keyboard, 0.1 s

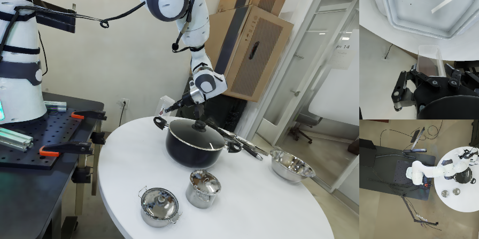R 27 329 923, -67 71 22, -31 1 -95, 88. Camera 411, 11 37 92, 96 -28 0

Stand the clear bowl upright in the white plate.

> d6 r3 s1
